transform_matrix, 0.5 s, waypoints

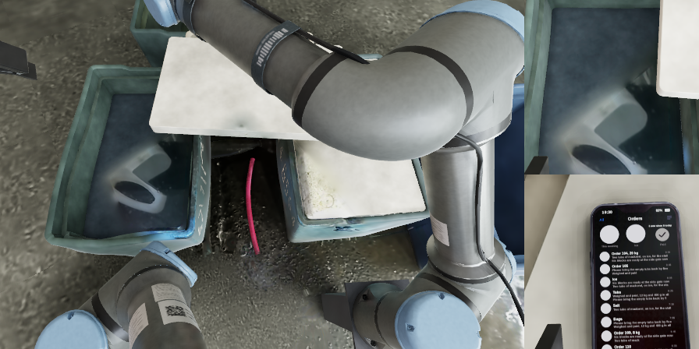R 716 -38 634, 11 -42 -90, -97 -26 0, 87. L 371 348 886, 48 -1 -88, 0 -100 1, 88. Camera 78 6 1193, 38 -4 -92, -5 -100 2
right matrix: 0.234 -0.966 0.107 0.716 -0.872 -0.258 -0.416 -0.038 0.430 0.004 -0.903 0.634; gripper: 0.087
left matrix: 0.875 0.004 0.484 0.371 0.008 -1.000 -0.006 0.348 0.484 0.009 -0.875 0.886; gripper: 0.088

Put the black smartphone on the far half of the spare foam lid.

done
